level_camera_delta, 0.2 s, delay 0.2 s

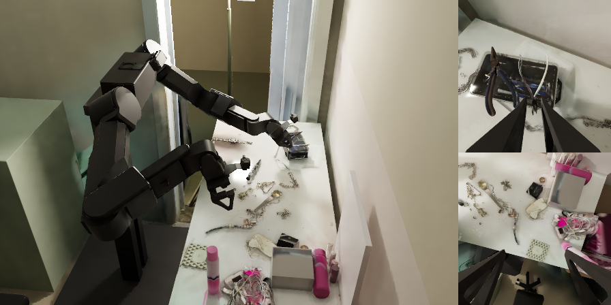R -8 825 976, 33 94 6, 16 0 -99, 99. L 257 997 1523, 60 77 21, 32 0 -95, 23. Camera 1062, 0 56 83, 100 0 0

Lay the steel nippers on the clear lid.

R500500500500500500500 L477451491500500499501
